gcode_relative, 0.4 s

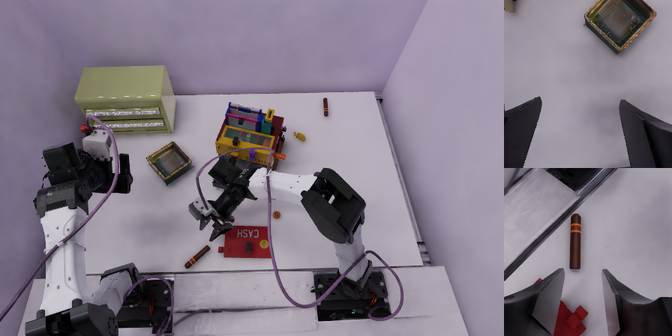R 149 104 82, -57 67 -48, 75 66 3, 42. L 270 344 215, 74 -9 -66, -14 -99 -2, 86. Camera -156 -6 958, 51 -3 -86, -4 -100 1

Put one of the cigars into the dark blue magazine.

T1 G91 G1 X-5.3 Y0.0 Z-4.9 A-0.5 B0.4 C0.5 S41.3
T2 G91 G1 X0.2 Y0.2 Z0.7 A0.1 B-0.1 C0.1 S86.8
